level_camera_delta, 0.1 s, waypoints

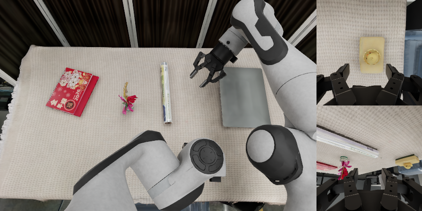R 166 700 379, -61 59 -53, 65 0 -76, 46. L 98 723 47, 0 100 0, -5 0 -100, 68. Camera 846, 1 93 36, 100 -1 0

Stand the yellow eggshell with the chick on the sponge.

R501500499500500500501 L500500498500500500499
